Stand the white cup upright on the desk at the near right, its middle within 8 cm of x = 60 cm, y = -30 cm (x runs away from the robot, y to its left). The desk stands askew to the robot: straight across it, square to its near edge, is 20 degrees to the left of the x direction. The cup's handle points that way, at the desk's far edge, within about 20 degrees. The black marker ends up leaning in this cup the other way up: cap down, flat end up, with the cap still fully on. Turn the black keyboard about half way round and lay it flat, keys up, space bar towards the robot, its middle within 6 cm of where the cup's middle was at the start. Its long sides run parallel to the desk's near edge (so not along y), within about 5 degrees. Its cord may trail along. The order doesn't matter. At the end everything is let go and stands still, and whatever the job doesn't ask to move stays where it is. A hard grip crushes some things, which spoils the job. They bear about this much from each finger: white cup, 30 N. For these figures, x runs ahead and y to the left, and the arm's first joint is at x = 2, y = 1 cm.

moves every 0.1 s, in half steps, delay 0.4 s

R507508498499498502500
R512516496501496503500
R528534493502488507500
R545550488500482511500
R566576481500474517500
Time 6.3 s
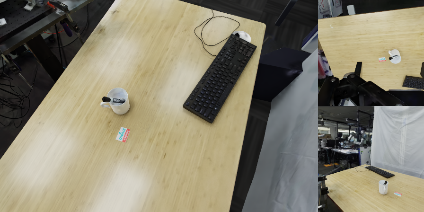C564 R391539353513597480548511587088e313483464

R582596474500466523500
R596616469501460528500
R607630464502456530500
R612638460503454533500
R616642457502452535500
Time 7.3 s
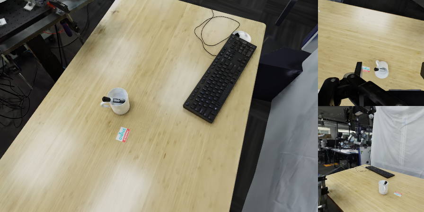C564 R416571349498599484514516598088e336463436

R631642443502450535500
R630644445501452532500
R632644446501452532500
R625636447502454530500
R618626449502456529500
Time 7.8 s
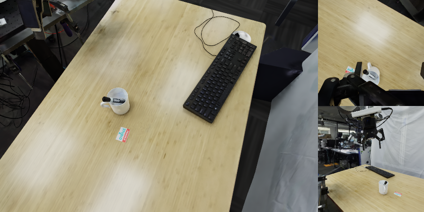C564 R436596344482597484482513597088e372462413

R600604453501464526500
R586584457500470523500
R566556464500476517500
R551536472500482513500
R532514477499488508500
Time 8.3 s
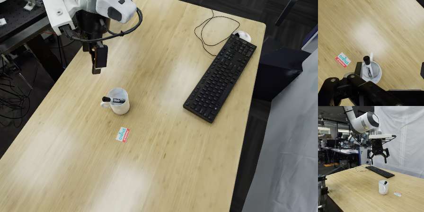C564 R456622338470593479454505589088e402479399

R519498482498492506500
R511490487498494506500
R508488490499496504500
R505488493499496504500
R505490493
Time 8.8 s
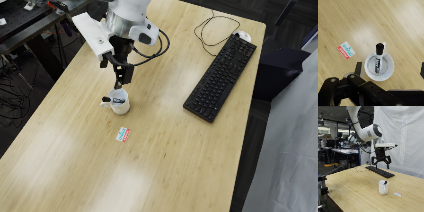C564 R466634335465591476444500583088e414492395

R504492495
R503494497
hold
hold
hold
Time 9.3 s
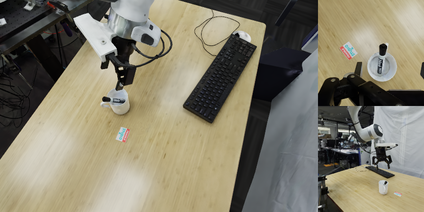C564 R467633333465590475443500582088e414493395

hold
R496510499500500500460
R495516496500500500460
R488536491500502500460
R484552486500502500468
